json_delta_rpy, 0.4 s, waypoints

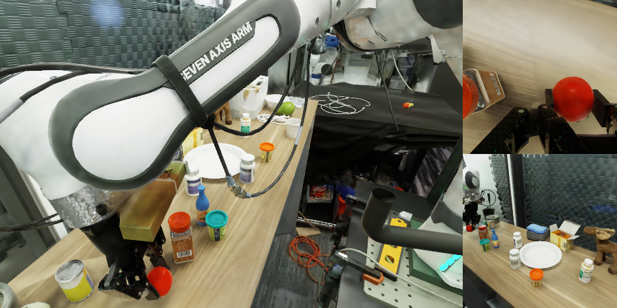R 476 437 75, -30 -12 -95, -39 92 1, 39. Camera 246 588 470, 43 -74 -52, -86 -50 0

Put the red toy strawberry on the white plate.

{"arm": {"position": {"x": 9.9, "y": -51.4, "z": 75.9}, "rotation": {"roll": -1.2, "pitch": 1.0, "yaw": -1.5}, "grip": 0.01}}
